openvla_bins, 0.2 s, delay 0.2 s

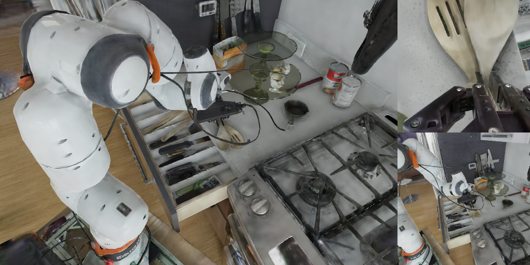R 83 -38 1032, 27 55 79, -96 23 17, 13. Camera 779, 0 -66 -75

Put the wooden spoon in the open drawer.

123 127 121 128 128 128 0
